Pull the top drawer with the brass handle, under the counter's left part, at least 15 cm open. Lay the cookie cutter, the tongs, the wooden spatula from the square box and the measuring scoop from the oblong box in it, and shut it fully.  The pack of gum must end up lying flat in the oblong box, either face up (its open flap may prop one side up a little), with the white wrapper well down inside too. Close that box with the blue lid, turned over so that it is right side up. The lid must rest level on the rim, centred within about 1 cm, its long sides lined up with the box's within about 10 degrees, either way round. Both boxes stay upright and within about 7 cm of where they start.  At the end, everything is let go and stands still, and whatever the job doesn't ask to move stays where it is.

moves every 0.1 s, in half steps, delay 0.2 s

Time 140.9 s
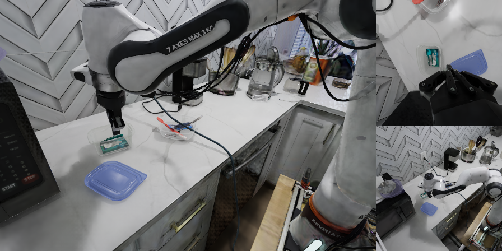C531 R447587371488598519552522417008e571495344

R491518427504554498500
R492520413506568496500
R488520407506576496500
R484520411508582497500
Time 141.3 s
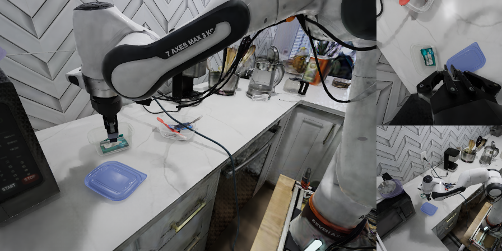C531 R446589363490598519537521410018e570496342

R484520417508584497500
R482522419508584497500
R479522422508582499500
R479520426510578499500
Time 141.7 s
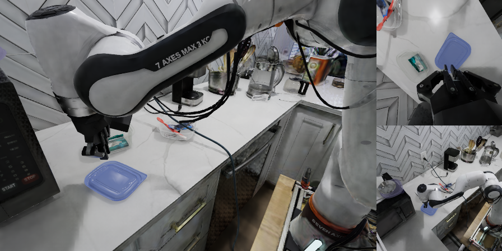C531 R446591346500598521501521402018e564499340

R480516442510566499500
R483512457510554497500
R485508481510536497500
R488504499508522497500
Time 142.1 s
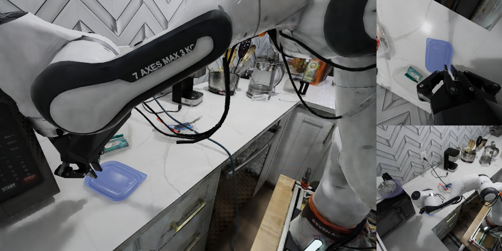C531 R445594333508598520468522408018e557503337

R489502509508514499500
R493500512508510499500
R497498510508508499500
R497498508508506499500
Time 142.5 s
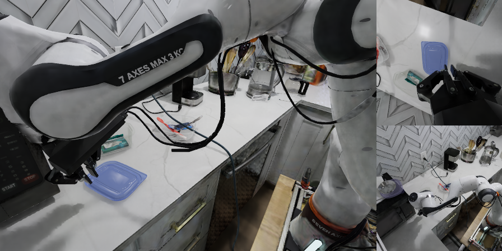C531 R443595331510598520459522411018e554506337

R498498506508504499500
R498500504506502498500
hold
hold
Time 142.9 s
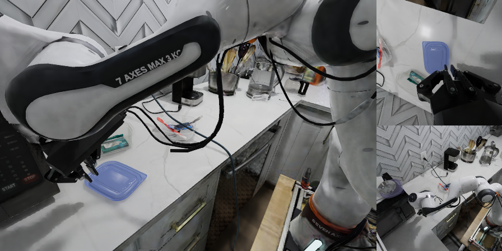C531 R443595332511597522457525413018e553506336

hold
hold
hold
hold
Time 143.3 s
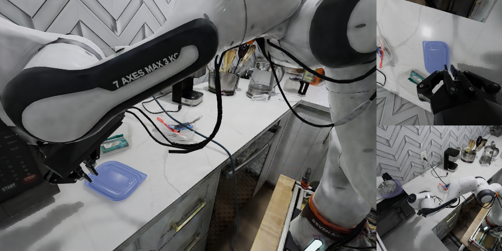C531 R443595332512597523457526414018e552507336

hold
R500522496
R499544492
R497568490
R495586488
R492582493
R494570498
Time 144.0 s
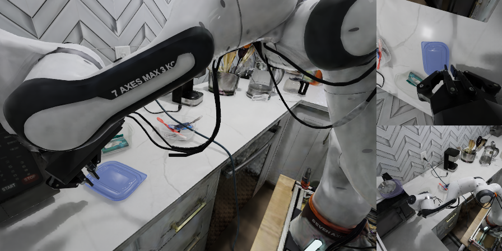C531 R443600332514596524457527414018e550509336

R496552504500500506500
R498538504500500506500
R500528504500500506500
R500526502500500506500
